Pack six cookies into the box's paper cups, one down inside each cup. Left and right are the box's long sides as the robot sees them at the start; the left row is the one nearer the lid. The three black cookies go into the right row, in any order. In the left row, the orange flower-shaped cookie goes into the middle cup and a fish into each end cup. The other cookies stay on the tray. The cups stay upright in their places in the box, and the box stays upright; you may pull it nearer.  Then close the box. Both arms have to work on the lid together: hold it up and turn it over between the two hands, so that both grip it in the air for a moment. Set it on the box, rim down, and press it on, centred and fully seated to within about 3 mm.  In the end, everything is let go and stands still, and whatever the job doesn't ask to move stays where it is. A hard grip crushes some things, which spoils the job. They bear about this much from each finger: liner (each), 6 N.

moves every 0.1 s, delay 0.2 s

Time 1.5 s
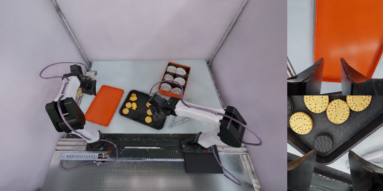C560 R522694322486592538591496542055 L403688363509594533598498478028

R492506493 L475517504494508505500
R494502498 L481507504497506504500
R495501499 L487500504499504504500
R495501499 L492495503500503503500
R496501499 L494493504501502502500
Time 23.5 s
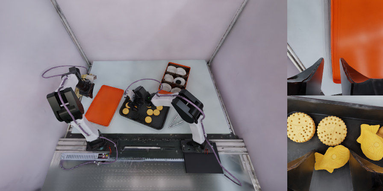C560 R475710351430568522530500596055 L394696364508597524595500469028

R523427529500512502490
R535427550501518505490
R551446562500522504490
R560466564498523502490
R558475561497521502490
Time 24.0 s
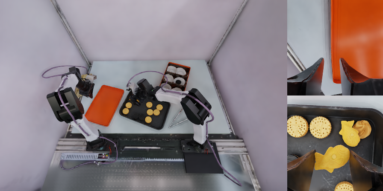C560 R485695362433568530542501591055 L394696364508597524595500469028

R554474559498520503490
R551473561499519504490
R550476562499519504490
R550485561497518504490
R551491559496518504490
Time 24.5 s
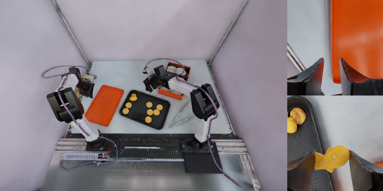C560 R511689387443567548567503575055 L394696364508597524595500469028

R552493558496518504490
R552491558496518504490
R552489559497518504490
R552488559497518505490
R551490556497518504490
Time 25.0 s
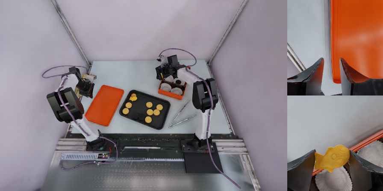C560 R534689412455567559583507555055 L394696364508597524595500469028

R551492553496518504490
R544494545496516504490
R540495538496514503490
R532496527495512502490
R526496520495511501490
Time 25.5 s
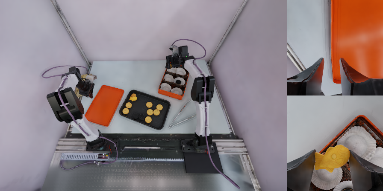C560 R554689434465565568592511537055 L394696364508597524595500469028

R516497507495508501490
R508499496494505500490
R504500489494503500490
R502495493497502500490
R502492497
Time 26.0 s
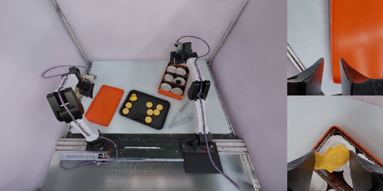C560 R560690440469567568595513530055 L394696364508597524595500469028

R501491498
R502490499
R501490500
R501490500
R500489500
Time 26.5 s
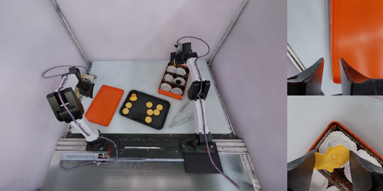C560 R560690439470568567595514528055 L394696364508597524595500469028

R500490501
R500492501
R500492501
R500492502
R500492502
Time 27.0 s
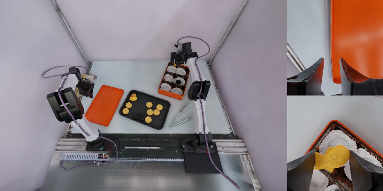C560 R560690439471569567595514527055 L394696364508597524595500469028

R499494502
R500496502
R500498501
hold
hold
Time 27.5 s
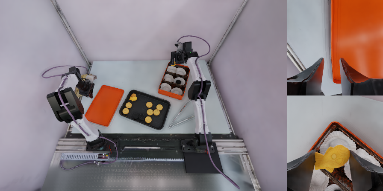C560 R560688439471567568595514528055 L394696364508597524595500469028

hold
hold
hold
hold
R500512500
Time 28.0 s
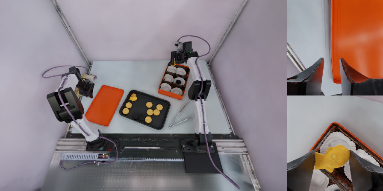C560 R560688439471567568595514528055 L394696364508597524595500469028

R501522499
R501527500
R501522504
R501508509505500500490
R501504509505500500490
R501502508504500500490
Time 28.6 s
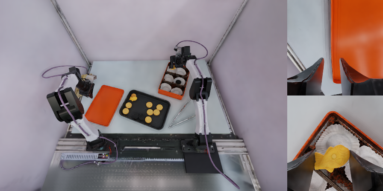C560 R560699437471570565595515527055 L394696364508597524595500469028

R501506505503500500490
R502506503
R501508501
R501506502
R501509502
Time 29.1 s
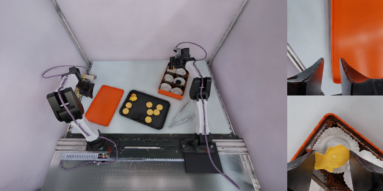C560 R560701439471568567595514528055 L394696364508597524595500469028

R502510501
R502508502
R501505502
R501502502
R502502501
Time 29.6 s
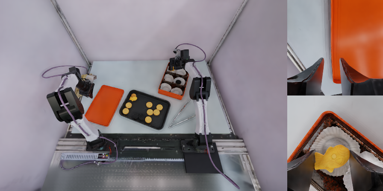C560 R560704439471568567595514528055 L394696364508597524595500469028

R502503501
R502503500
R501502500
R501502500
R500502500
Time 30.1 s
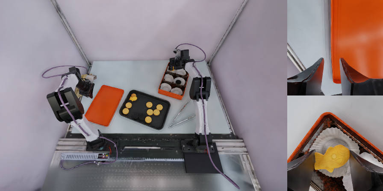C560 R560704439471567568595514527055 L394696364508597524595500469028

R500502500
R500502500
R500502500
R500502500
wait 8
R500501500500500500514
R500502500500500500507
R500502500500500500505
hold
hold
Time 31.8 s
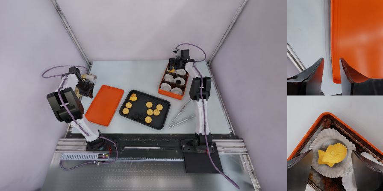C560 R560704439471567568595514527062 L394696364508597524595500469028

hold
hold
R500490499
R500480499499499500500
R499460491498496499494
R497441484497494498494
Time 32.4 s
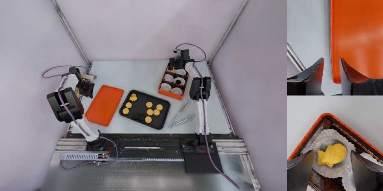C560 R560703439471567568595514527062 L394696364508597524595500469028

R483455464494489496495
R469473446490484494500
R457495427487480492500
R446496421489477492500
R440495420492475492500
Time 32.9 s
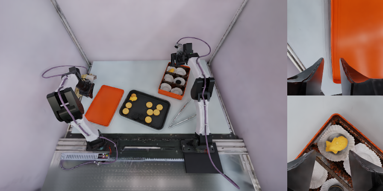C560 R559690430469572562593511534056 L394696364508597524595500469028

R441491424495475492500
R447492427497476492500
R451495428497478492500
R453499427497479492500
R454500428497479491500
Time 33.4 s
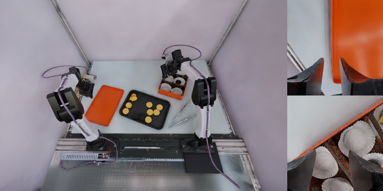C560 R537690401461582543581508559056 L394696364508597524595500469028

R455502428498480490500
R457503428498480490500
R459505425498481489500
R460506426498481489500
R462506425498482489500
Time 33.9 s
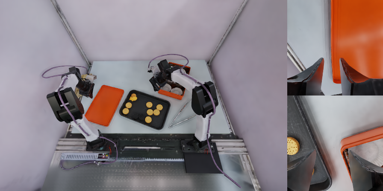C560 R518693375460587528563504577056 L394696364508597524595500469028

R463507425497483488500
R467508425497484488500
R470508426496485487500
R478509433496488488500
R483508441496491488500
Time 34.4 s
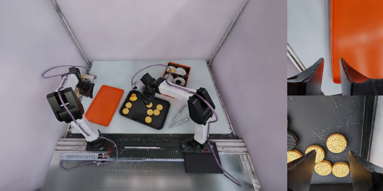C560 R499695349463591518541499591056 L394696364508597524595500469028

R490508453497494489500
R493508461497495490500
R498507474497498491500
R502507484497500493500
R505506492498501493500
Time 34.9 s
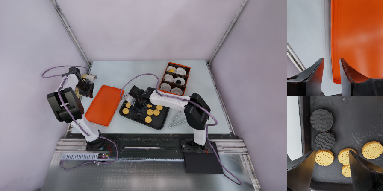C560 R490696332466593511528498596056 L394696364508597524595500469028

R505504494498501494500
R505504494498501494500
R505504494498501495500
R504504494498501495500
R503503495499500497500
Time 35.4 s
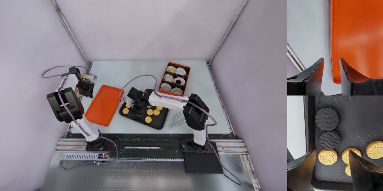C560 R490697331469594511529498596056 L394696364508597524595500469028

R501501496
hold
hold
hold
hold
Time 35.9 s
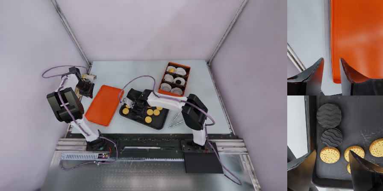C560 R491698330472596510529499596056 L394696364508597524595500469028

R499509498
R499517497
R499518497
R500523496
R500524498
R501522499
R502522500
R502520501
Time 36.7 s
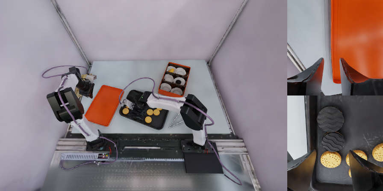C560 R491702329471595510529499596056 L394696364508597524595500469028

R502520501
R502517501
R503517501
R503517502
R504518502
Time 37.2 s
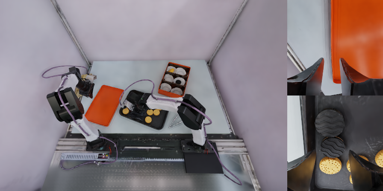C560 R490706329471595510529498596056 L394696364508597524595500469028

R505519502
R506516502
R506513502
R505510502
R505510501
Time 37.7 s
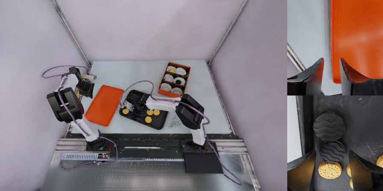C560 R490708330471595510529498596056 L394696364508597524595500469028

R505510501
R506510501
R505509500
R504506501
R501502502
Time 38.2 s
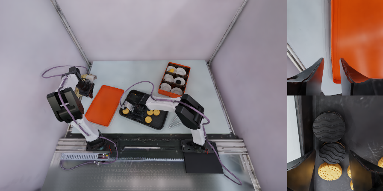C560 R491710329472595510529499596056 L394696364508597524595500469028

R501500503
R501499502
hold
hold
hold
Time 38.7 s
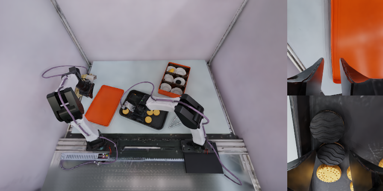C560 R491711330471595510529498596056 L394696364508597524595500469028

hold
R500500499500500499477
R500500499499500499477
R501500499499500499484
R500500499499500500489
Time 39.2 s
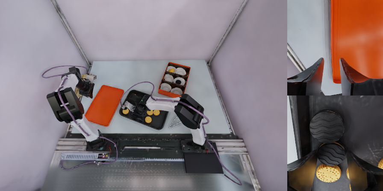C560 R491711330471595510529498596044 L394696364508597524595500469028

R501500499499500499489
R500499500500500499489
R501488500500502499490
R501476500
R504455502500507500490
R504434507501511502490
R519431519501522503490
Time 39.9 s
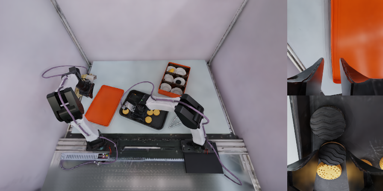C560 R492709329475596508529499596044 L394696364508597524595500469028

R535432530502532504490
R550448537502539503490
R555463539502541502490
R554474537502541502490
R554481535501540502490
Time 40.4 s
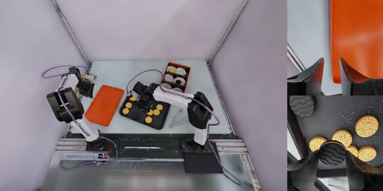C560 R505691340478596517559499581044 L394696364508597524595500469028

R557487534501541501490
R557489535501541501490
R557492535502541501490
R557493536503540501490
R557495536503540501490
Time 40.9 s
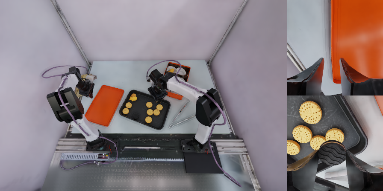C560 R527689355489596525590499543044 L394696364508597524595500469028

R557497537503540501490
R554499538503539501490
R552501540503538501490
R544502539503534500490
R538500536503531500490
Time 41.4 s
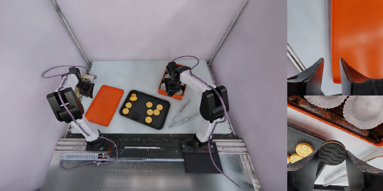C560 R550691368502596527600499497044 L394696364508597524595500469028

R529497529504525500490
R523495524504521500490
R514494516504514500490
R507493511503509500490
R502493507503506499490
